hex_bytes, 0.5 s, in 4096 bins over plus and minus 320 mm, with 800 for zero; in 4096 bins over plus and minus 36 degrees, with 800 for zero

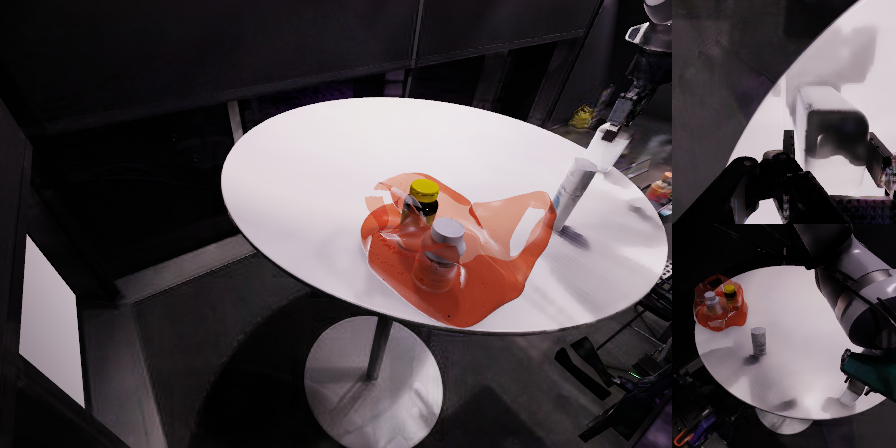R 621 269 678, 0 100 1, -80 1 -60, 52. Camera 350, 2 63 78, 100 -4 0

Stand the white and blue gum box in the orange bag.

8038038007F8802808FD0
